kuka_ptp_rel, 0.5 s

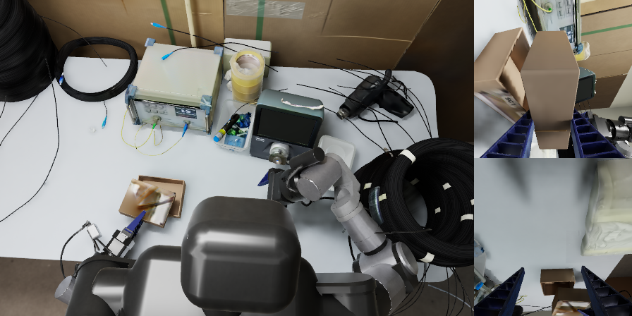R joints -26 -37 23 -115 -62 88 49, 304 -76 125, 2 42 -91, -100 6 0, 74. L joints 30 22 5 -80 150 61 148, 238 276 94, 90 -43 -6, -2 -18 98, 42. Camera 9 -24 1224, 35 2 -93, 6 -100 0

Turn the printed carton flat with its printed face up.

R: GRIP(73.7)
L: PTP_REL {A1 0.13, A2 -8.49, A3 2.52, A4 3.95, A5 0.07, A6 2.34, A7 -1.42}
L: GRIP(35.4)
